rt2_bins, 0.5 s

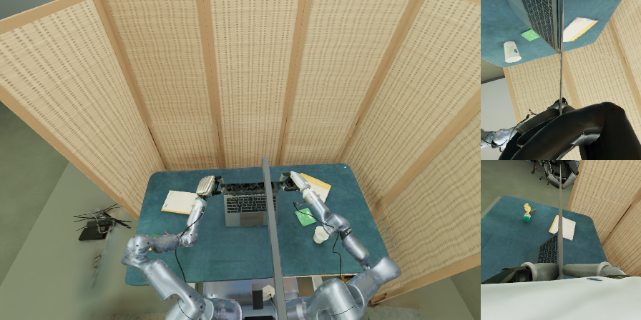R 522 -135 336, 10 91 -40, 96 2 27, 3, tips -7 100 103, -29 110 141, -33 74 91, -46 78 77, -59 77 63. L 520 134 333, 14 -90 -40, 96 3 28, 3, tips 2 109 95, 25 116 126, 34 86 85, 42 90 62, 55 91 47. Camera -80 52 1272, 63 0 -78, -3 -100 -2

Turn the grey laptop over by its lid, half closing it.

0 75 128 123 128 98 128 255 128 128 128 128 128 128 128 128 128 128 128 128 128 128 128 76 127 123 129 99 128 255 128 128 128 128 129 128 128 128 128 128 128 128 128 128 128
